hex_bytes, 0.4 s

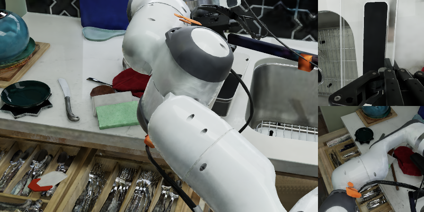R 148 666 1158, 18 96 -21, -91 25 32, 4. Camera 749, 0 55 84, 100 0 0

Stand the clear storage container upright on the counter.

7F48138517FB7F7802FFE
